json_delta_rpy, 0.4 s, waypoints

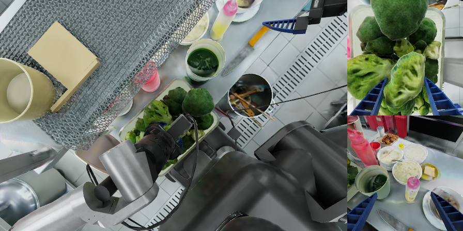R 240 -511 297, 72 40 -57, 49 -87 1, 102. L 199 -59 171, -9 -33 -94, -100 3 9, 66. Camera 247 -113 760, -2 1 -100, -74 -67 1

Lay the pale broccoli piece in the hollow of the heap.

{"left": {"position": {"x": 4.9, "y": 10.0, "z": -27.5}, "rotation": {"roll": 0.6, "pitch": -0.2, "yaw": 1.9}, "grip": 0.51}}
